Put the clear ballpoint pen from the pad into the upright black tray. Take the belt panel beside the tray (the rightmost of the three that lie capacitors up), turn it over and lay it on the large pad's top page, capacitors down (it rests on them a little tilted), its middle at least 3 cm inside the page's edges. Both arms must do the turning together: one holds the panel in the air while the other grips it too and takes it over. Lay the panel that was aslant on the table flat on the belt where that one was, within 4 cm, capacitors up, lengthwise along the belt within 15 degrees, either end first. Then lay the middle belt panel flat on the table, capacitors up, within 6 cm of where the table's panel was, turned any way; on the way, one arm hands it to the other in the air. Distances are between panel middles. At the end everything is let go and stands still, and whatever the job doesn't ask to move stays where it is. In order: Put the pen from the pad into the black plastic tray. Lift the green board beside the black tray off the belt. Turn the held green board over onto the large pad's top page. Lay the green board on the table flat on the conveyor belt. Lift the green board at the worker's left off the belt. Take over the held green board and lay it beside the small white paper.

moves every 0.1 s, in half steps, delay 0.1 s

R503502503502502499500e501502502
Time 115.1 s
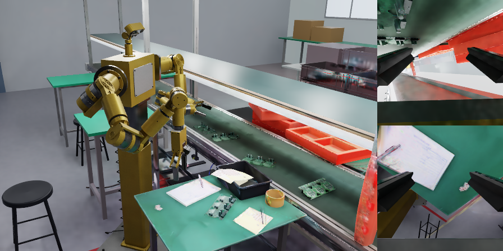C520 R496684593503600500469501405092e449633573 L543683828590529467540478589091e484669800

R509508514504512501500e505504507
R519516529510522503500e509508514
R529522545514530504500e514512521
R535528558518538504500e516516526
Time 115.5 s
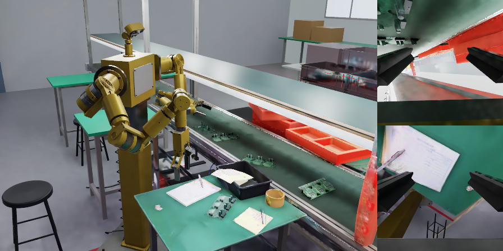C520 R500686598502600505457506410092e450634575 L543684828590529467540478589091e484669800

R539532567519544506500e518518532
R539536573520548510500e521518535
R539540580522550513500e522518539
R537540580519552517500e523518541
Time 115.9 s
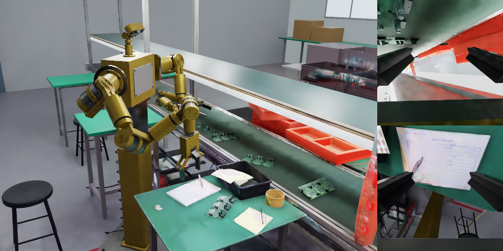C520 R508693612502598519428514432092e454638581 L543684828590529467540478589091e484669800

R535540581517550517500e521516541
R530538578517548517500e518516540
R523538570515544518500e515514537
R518534564511538519500e516510534
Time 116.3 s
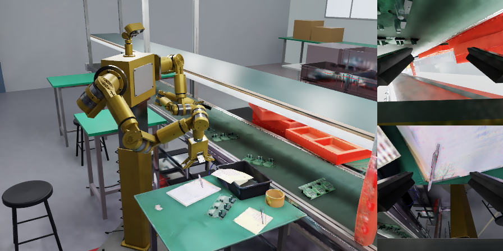C520 R516700628500595531406510467092e458641589 L543684828590529467540478589091e484669800

R514528552508530516500e514506529
R512520538506522511500e507506521
R504514522505514507500e504506511
R499506509501504504500e502502506
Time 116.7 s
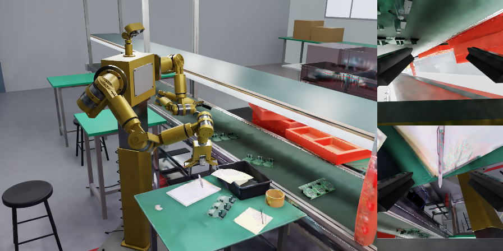C520 R519706638497593537401502487092e461642595 L543684828590529467540478589091e484669800

hold
hold
hold
hold
R499502498500502500460
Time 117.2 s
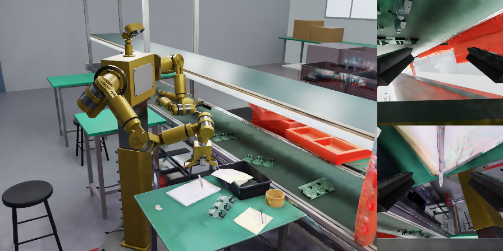C520 R519706639496593537401501488092e461642595 L543684828590529467540478589091e484669800

R500504500500502500460
R500504500500500500460
R501502502500500500464
R498504501500500500481
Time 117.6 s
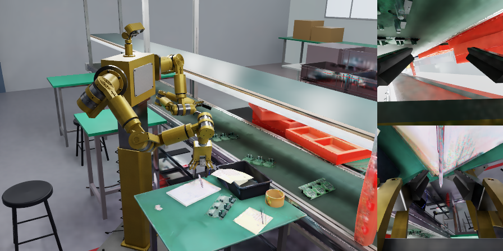C520 R519707639497593537401501489041e461642595 L543684828590529467540478589091e484669800

R500504500500500500493
R500504500
R500504500
R500504500
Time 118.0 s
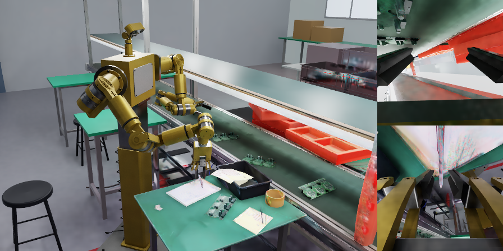C520 R519707639497593537401501489026e461643595 L543684828590529467540478589091e484669800

R498504501
R500504500
R500506500
R500506500
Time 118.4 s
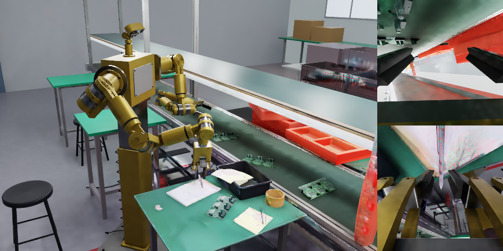C520 R519708639497593537401501489026e460643596 L543684828590529467540478589091e484669800

hold
R498502501
R500504500
R500506500
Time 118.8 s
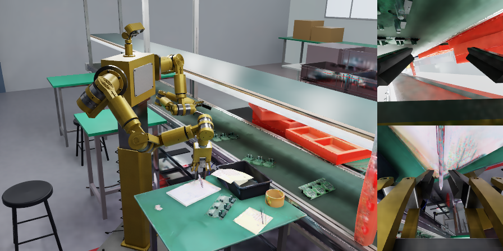C520 R519709639497593537401501489026e460643596 L543684828590529467540478589091e484669800

R498504501
R498504501
R500500500
R500500500
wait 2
R500496500
R500494500
R500496500500500500473
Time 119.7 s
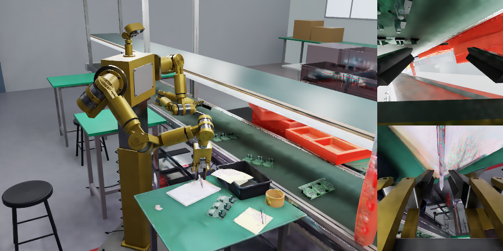C520 R519709639497593537401501489027e460643596 L543684828590529467540478589091e484669800

R500498500500500500473
R502500499500500500484
R500500500500500500493
R500500500500500500493
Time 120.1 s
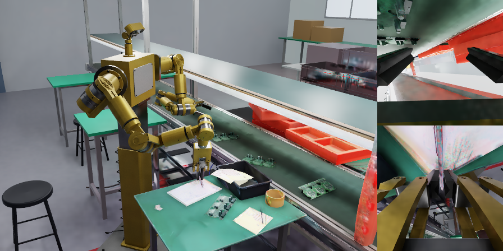C520 R519709639496593537401500489008e460643596 L543684828590529467540478589091e484669800

R500500500500500500493
R506466494495504498493
R512432485490510495493
R515420482487510494493
R517420481487510494493
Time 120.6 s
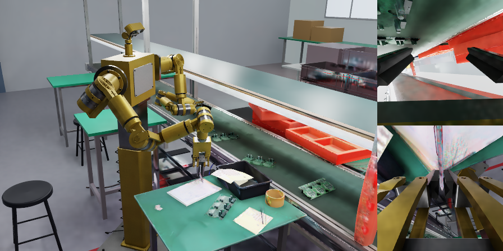C520 R520701637499595532400501493008e462640595 L543684828590529467540478589091e484669800

R519418483489510493493
R517418483489508493493
R512452492492504496493
R508484499
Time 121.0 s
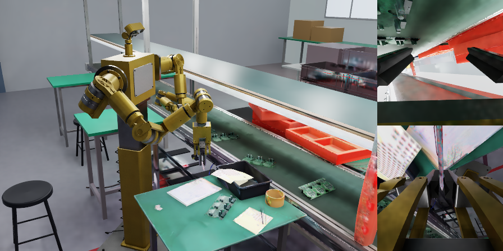C520 R523685633504597524400505500008e467633595 L543684828590529467540478589091e484669800

R500498500
hold
hold
R517498500503506497493e501500502
R561492499507518491493e506500511
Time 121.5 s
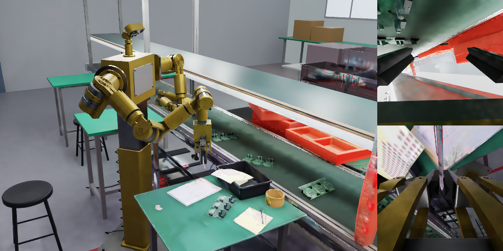C520 R524684633505597524400505501008e468631596 L543684828590529467540478589091e484669800

R610484493514532485493e514496522
R643480483519544481493e520494531
R657486465521552482493e524492538
R652500450520554484493e525488542
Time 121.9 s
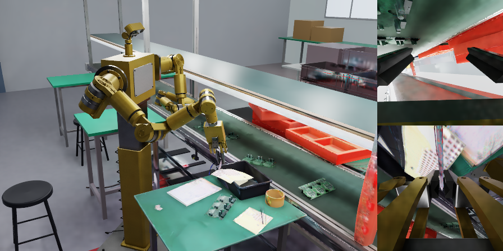C520 R549681629524593529406516529008e471631600 L543684828590529467540478589091e484669800

R629518446519552489493e524488543
R602538453518546496493e523488541
R577552466516538498493e522486537
R553552483513528500493e516490533
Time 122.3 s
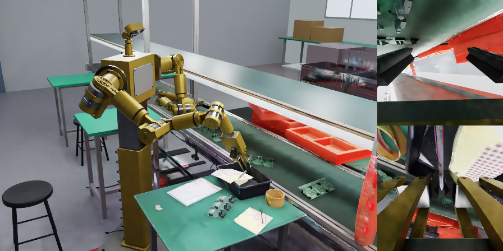C520 R576686616542587527425517564008e475628608 L543684828590529467540478589091e484669800

R528550494508520504493e512490523
R514528504505510502493e507492514
R504512505e504496505
hold
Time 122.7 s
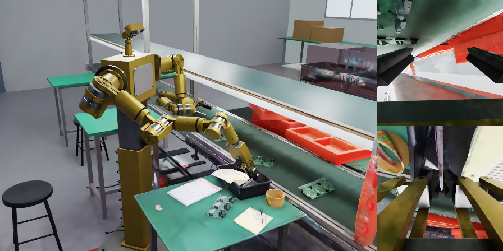C520 R582695614544586526433512574007e478627613 L543684828590529467540478589091e484669800

hold
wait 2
R501524497e499504503
R501572497e497516510
R497586503e496520512
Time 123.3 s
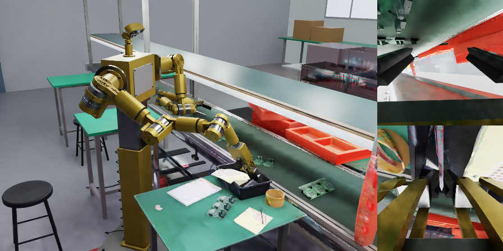C520 R583698613546585526434513574007e478627613 L543684828590529467540478589091e484669800

R494546508e498510507
R496512506
hold
hold
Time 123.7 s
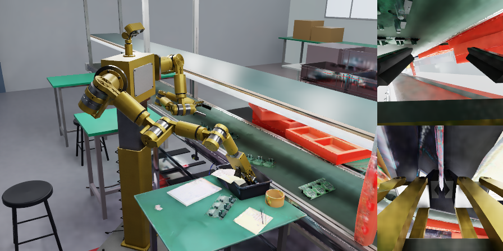C520 R582707614545586526434512574007e477630615 L543684828590529467540478589091e484669800

hold
hold
R500500500500500500514
R500500500500500500511
R500500500500500500509
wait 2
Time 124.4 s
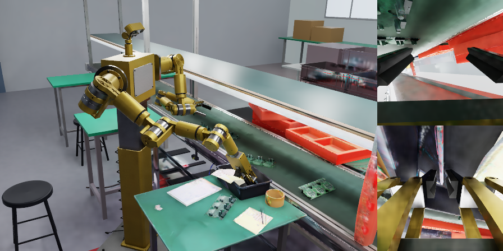C520 R582707614545586526434512574017e477630615 L543684828590529467540478589091e484669800

hold
R500464500
R500430500
R504416499
R504416499
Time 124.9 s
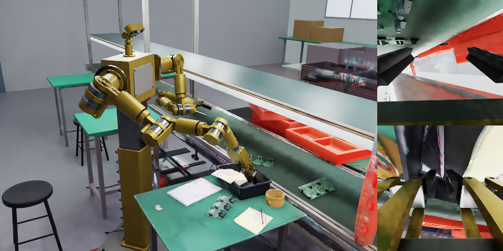C520 R582698614544586527434512574017e478628615 L543684828590529467540478589091e484669800

R503414527514498497540
R498414554528494494540
R498452530518496496540
R501488504504500499540
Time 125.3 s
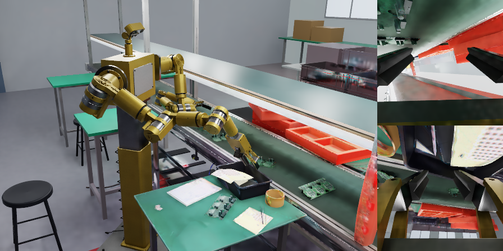C520 R581682621545581537432505573053e480623614 L543684828590529467540478589091e484669800

R500498500500500500532
R500500500500500500518
R500500500500500500506
hold
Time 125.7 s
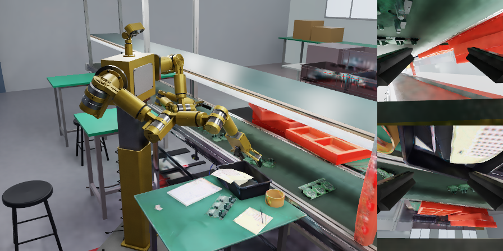C520 R581681622545581538432504573090e480622614 L543684828590529467540478589091e484669800

hold
L500500500500500500460
L500500500500500500460
L500500500500500500467
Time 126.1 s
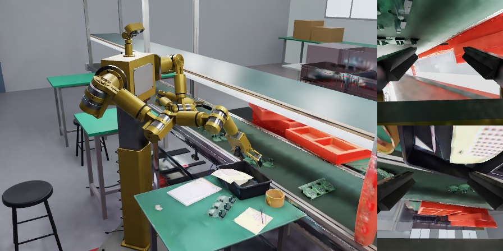C520 R581681622545581538432504573090e480622614 L543684828590529467540478589071e484669800

L500500500500500500486
hold
hold
hold
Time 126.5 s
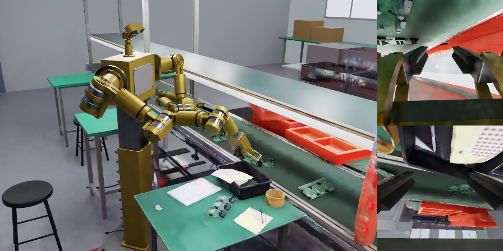C520 R581681622545581538432504573090e480622614 L543684828590529467540478589046e483669800

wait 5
L503500501e500500500
L508500506498500501500e496502501
L517498511494500500500e491502505
L525496517489498500500e487504507
L535494520487498500500e486504507
L543492519485498499500e482506510
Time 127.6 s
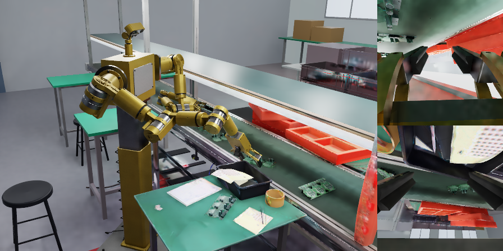C520 R581681622545581538432504573090e480622614 L548683831590528467538483591046e482669801

L550488516480500498500e481506513
L560482513476500498500e478508516
L569478509474500499500e478506516
L575474501468500501500e478506516
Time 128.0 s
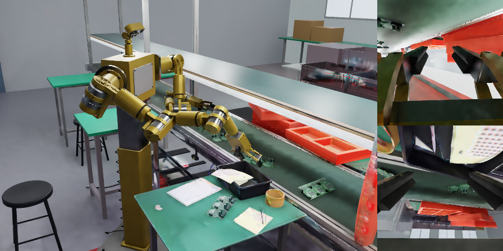C520 R581681622545581538432504573090e480622614 L560679835591521465536498593046e478671804

L577468490464502500500e478506516
L580466480461502499500e478506516
L582464469458504500500e480506516
L581462459453504504500e481506517
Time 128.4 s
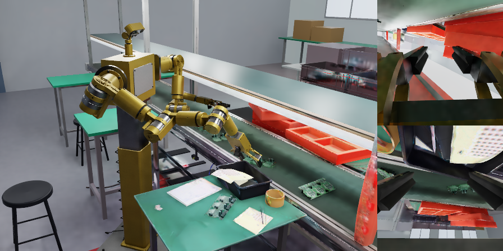C520 R581681622545581538432504573090e480622614 L578672834591510461536525590046e474672807

L578460451449506505500e483506517
L573460438447508506500e484506516
L569464431448508508500e486504514
L560468424446510511500e488504513
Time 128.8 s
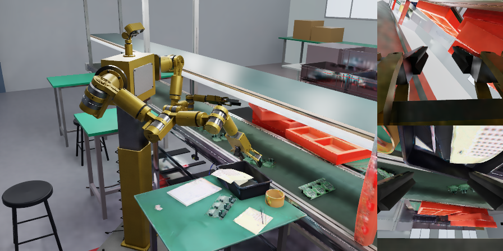C520 R581681622545581538432504573090e480622614 L595663823590497456537559572046e470673811

L554472424448510514500e490506514
L547476422450512516500e491504512
L538478421452512515500e493504511
L531484425455510516500e492502507
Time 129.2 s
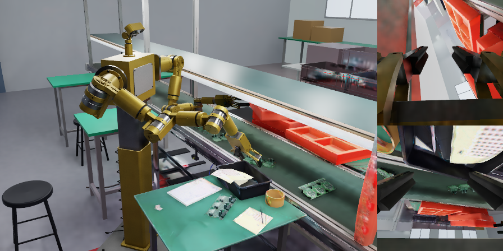C520 R581681622545581538432504573090e480622614 L606657808588488453533586540046e468674813

L524488426459510517500e493502505
L518492432465510515500e495502504
L513494440469508513500e497502503
L509496452476506511500e496502501
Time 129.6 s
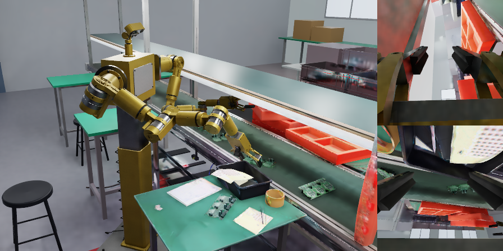C520 R581681622545581538432504573090e480622614 L611654794586484452524597510046e467675815

L504498464484506508500e499502503
L502500480491504505500e501500502
L502500493e500500500
hold
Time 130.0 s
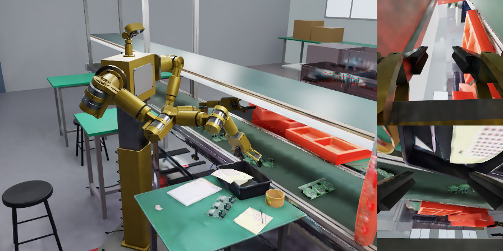C520 R581681622545581538432504573090e480622614 L612654788585483451519598499046e467675815

hold
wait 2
L503500497494500502500e502500499
L516498484484502508500e508500497
L528498465471504514500e516500492
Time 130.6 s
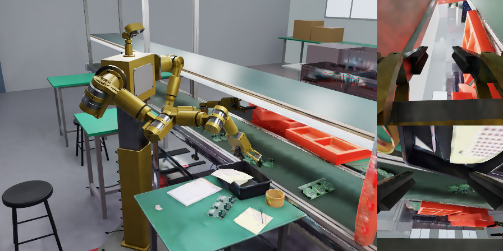C520 R581681622545581538432504573090e480622614 L613654787586483451517598495046e467675815

L540498445460506518500e524500489
L548504421450508526500e531498485
L551512399444510535500e536496481
L546520373440514540500e541494479
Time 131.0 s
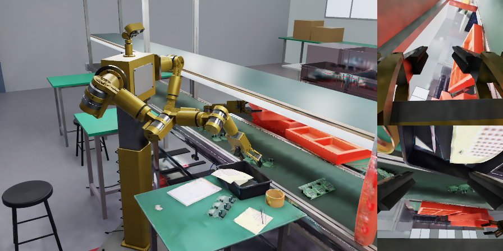C520 R581681622545581538432504573090e480622614 L622656774587483453498593463046e472675812

L538532349440518545500e545492478
L522544329445518549500e546490475
L505554318452518555500e548488473
L484562311459518557500e547484471
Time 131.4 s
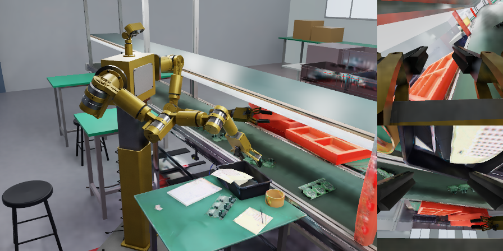C520 R581681622545581538432504573090e480622614 L629665742586495449462559429046e481673807

L467566318468514554500e545482471
L450570329476512551500e539478467
L440572354483510548500e536480470
L436568379491508541500e534480475
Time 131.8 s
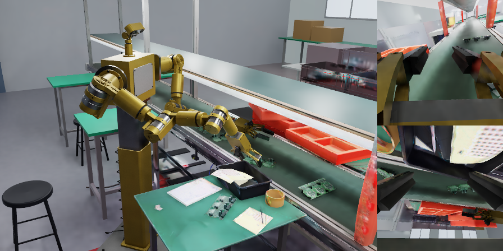C520 R581681622545581538432504573090e480622614 L622682706579517441439520424046e490670802

L441562404496504536500e530482477
L451550433501502527500e523484481
L463534456502500516500e517488488
L478518474501500508500e510494492
